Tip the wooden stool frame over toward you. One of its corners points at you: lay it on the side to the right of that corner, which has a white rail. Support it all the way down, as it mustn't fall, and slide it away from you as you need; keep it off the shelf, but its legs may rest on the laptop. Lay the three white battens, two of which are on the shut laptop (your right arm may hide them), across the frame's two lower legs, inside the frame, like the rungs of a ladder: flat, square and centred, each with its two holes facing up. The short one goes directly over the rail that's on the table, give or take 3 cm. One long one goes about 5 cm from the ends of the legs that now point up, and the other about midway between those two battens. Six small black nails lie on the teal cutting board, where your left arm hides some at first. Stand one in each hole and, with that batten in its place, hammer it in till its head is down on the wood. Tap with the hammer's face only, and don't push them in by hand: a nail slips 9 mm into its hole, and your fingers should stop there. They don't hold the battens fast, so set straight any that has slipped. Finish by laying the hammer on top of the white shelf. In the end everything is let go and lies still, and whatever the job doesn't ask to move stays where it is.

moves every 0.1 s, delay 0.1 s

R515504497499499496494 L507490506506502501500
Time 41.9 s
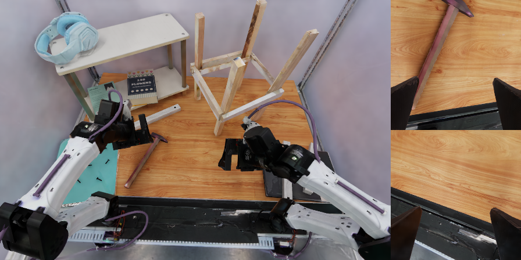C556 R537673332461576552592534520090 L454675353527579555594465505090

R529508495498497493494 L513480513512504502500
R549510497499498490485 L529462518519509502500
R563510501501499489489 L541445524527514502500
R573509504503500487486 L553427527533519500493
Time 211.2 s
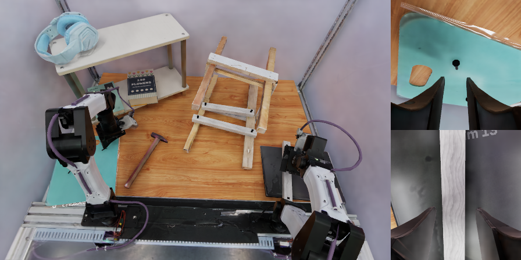C556 R602702342517583553597496476053 L408705365491599493554499416023

R498515498495500502500
R498514498496500502500
R498511497497500502500
R498508497
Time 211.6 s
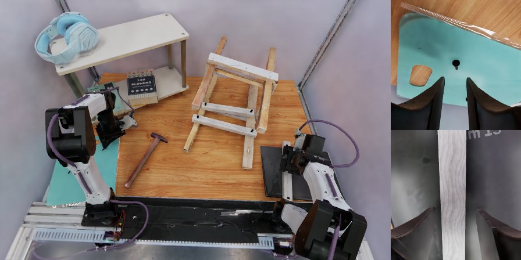C556 R603705343516585550597496476053 L408705365491599493554499416023

R497506496
R497506495
R496506495
R496506494
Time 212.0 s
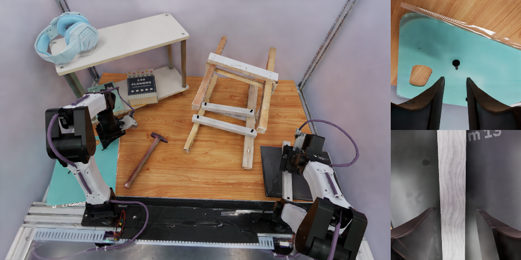C556 R603705343516585550597496476053 L408705365491599493554499416023

R496506495
R497504496
R498502498
hold
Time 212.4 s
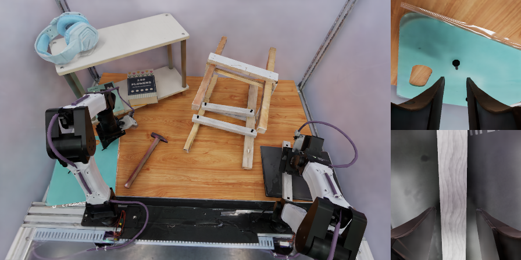C556 R603707342515586549597496476053 L408705365491599493554499416023

hold
R499500499500500500460
R499500499500500500460
R499500499500500500460
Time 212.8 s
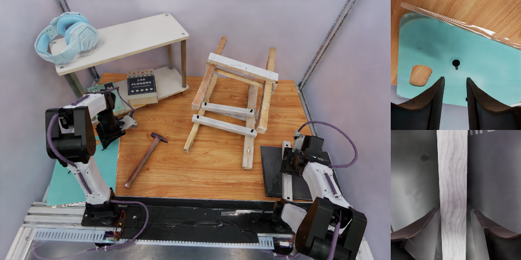C556 R602707342515586549597497476036 L408705365491599493554499416023

R500500499500501500471
R500500499499501500471
R500500499499500500471
R497494492496500501490
R495489485493500503490
R493473489495497501490
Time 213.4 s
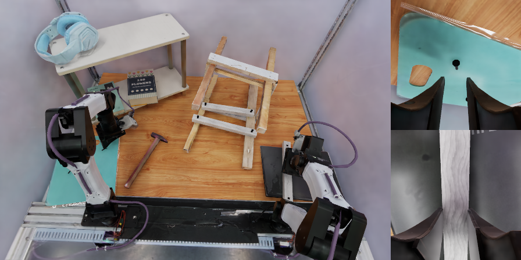C556 R602707342515586549597497477030 L408705365491599493554499416023

R493458496499493500490
R484447506508481496490
R475443513516470494490
R463446511520463493490
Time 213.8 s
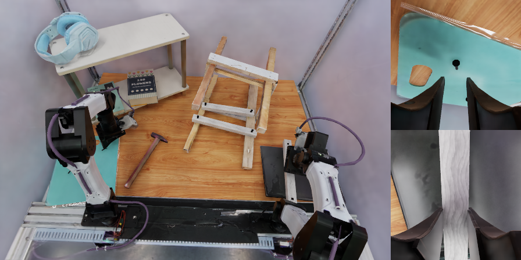C556 R600697340512586550598496483030 L408705365491599493554499416023

R458448508522462493490
R454450506522462494490
R451450505523462495490
R446456504520461498490
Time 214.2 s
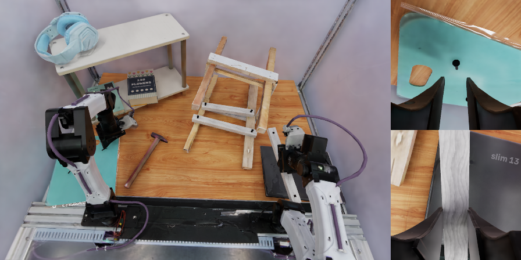C556 R587684341496573568598489517030 L408705365491599493554499416023

R442461503517460499490
R438473503511461501490
R435479503507462503490
R433488505503464503490
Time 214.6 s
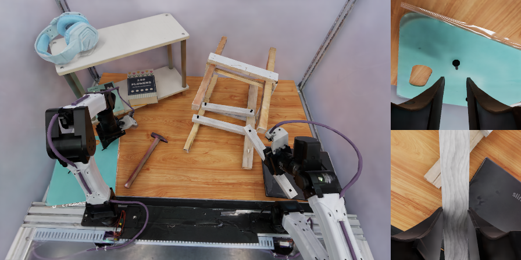C556 R570678339469566569584485552030 L408705365491599493554499416023

R431495510500465502490
R423505513498466501490
R416511515497468502490
R412517516498471501490
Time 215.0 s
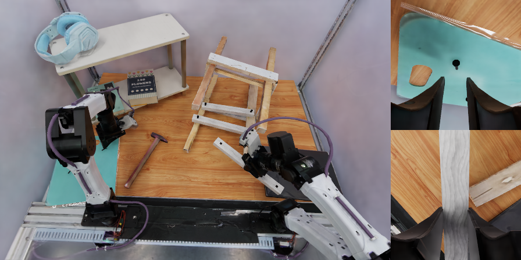C556 R551686336450575544558492581030 L408705365491599493554499416023

R411520517500475501490
R417522514502479503490
R424522511503482504490
R446517512505489506490
